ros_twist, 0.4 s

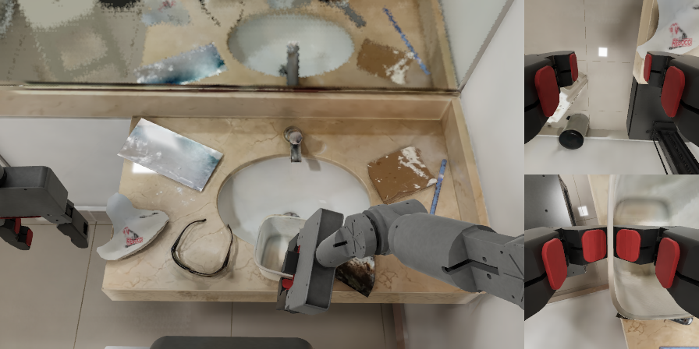R 315 -85 73, 15 18 -97, 97 -21 12, 2. L 384 436 130, 0 1 -100, 0 -100 -1, 106. Camera -12 -25 1155, 48 0 -88, 1 -100 1

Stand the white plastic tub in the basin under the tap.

right_twist: {linear: {x: 0.005, y: -0.010, z: 0.065}, angular: {x: 0.00, y: 0.00, z: 0.00}}
right_gripper: {position: 0.000}
left_twist: {linear: {x: 0.000, y: 0.000, z: 0.000}, angular: {x: 0.00, y: 0.00, z: 0.00}}
left_gripper: {position: 0.106}
